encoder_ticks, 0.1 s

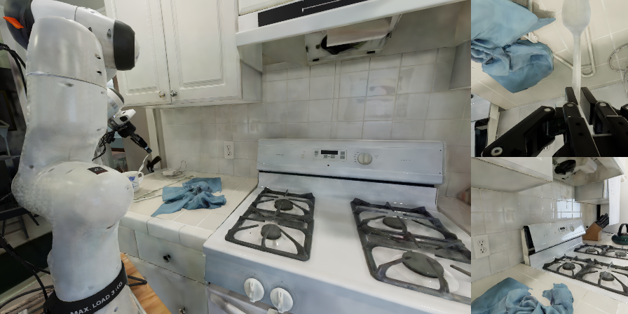R joints 18 10 51 -112 -50 116 102, 365 504 230, 58 -12 -81, 17 98 -2, 8. Camera -41 -458 396, 72 66 -22, 67 -74 -4
2248,2161,2630,771,1476,3362,3212,8

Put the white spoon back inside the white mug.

2397,2330,2600,970,1395,3156,3341,0
